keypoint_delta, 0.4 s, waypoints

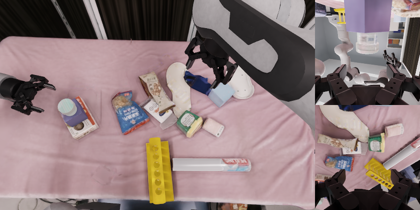R 131 540 303, -22 95 -22, 71 -1 -71, 85. L -376 659 280, 95 -8 -30, 30 0 95, 77. Camera 845, 1 93 36, 100 -1 0

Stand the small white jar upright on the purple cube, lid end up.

R500500500497500504503501497 L465474517502500501497498493
